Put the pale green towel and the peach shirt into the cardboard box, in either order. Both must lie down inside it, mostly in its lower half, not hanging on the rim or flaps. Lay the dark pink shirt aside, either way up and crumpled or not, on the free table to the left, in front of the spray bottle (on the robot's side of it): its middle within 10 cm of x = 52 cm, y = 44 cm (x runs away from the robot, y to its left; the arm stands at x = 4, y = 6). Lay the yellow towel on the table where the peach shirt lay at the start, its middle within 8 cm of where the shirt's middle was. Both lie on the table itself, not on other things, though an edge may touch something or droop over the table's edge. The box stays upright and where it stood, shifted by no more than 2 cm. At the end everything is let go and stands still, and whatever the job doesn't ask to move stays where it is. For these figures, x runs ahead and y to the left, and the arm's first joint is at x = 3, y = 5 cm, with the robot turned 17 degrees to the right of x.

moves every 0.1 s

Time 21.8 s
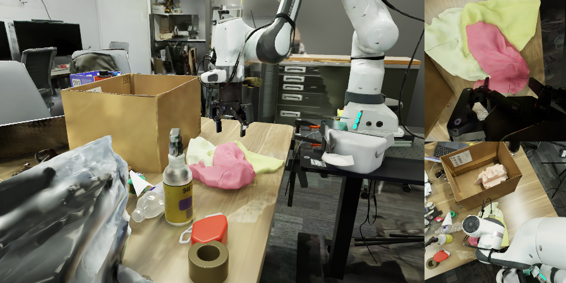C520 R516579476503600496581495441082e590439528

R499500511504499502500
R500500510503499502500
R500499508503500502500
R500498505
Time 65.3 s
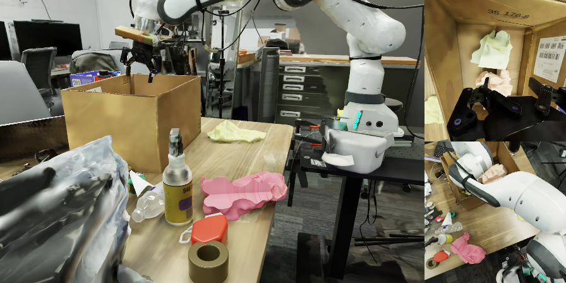C520 R434540526477597504406476524082e569466526

R539445501502501500500
R532467501
R526486502
R520499502
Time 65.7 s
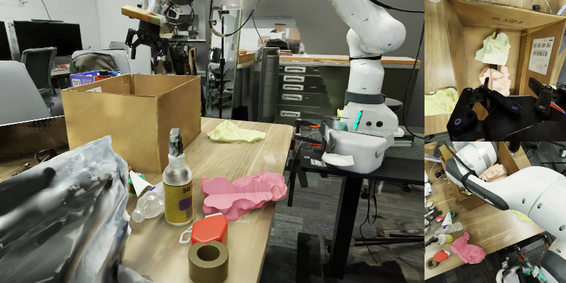C520 R440528525476597504406476524082e575455526

R515505503
R511504503
R509502503
R508499503
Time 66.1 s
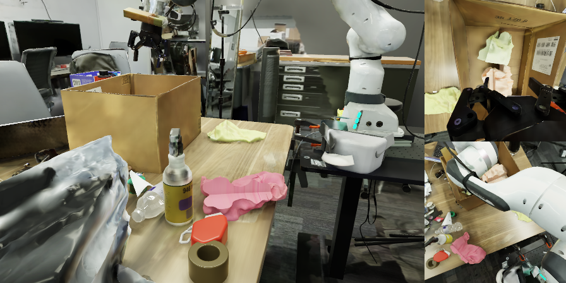C520 R442530525477597504406477524082e576454526

R506499503
R504500504
R502501503
R500502503
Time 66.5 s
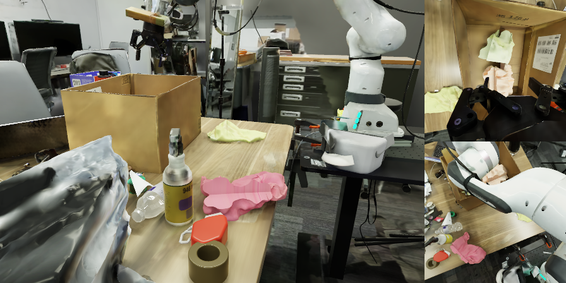C520 R443529526477597505406477525082e578452525

R498502502
R498501501
R497500500
R497500499
R497500499
R497500500
R497500500
R497500500
R497500500
R498500500
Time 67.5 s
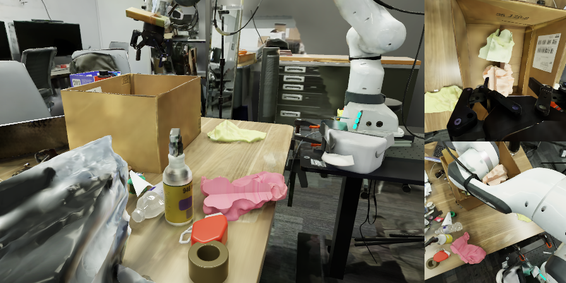C520 R443529526477597506406476525082e578452525

R498501500
R498501500
R499501500
hold
